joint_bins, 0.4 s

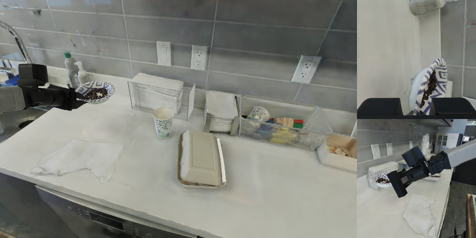R joints 24 108 82 -6 12 -75, 520 153 171, 84 16 -52, 54 -4 84, 8. Camera 53 -374 564, 75 24 -62, 32 -95 2

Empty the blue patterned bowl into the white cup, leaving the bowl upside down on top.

99 148 186 86 128 165 22
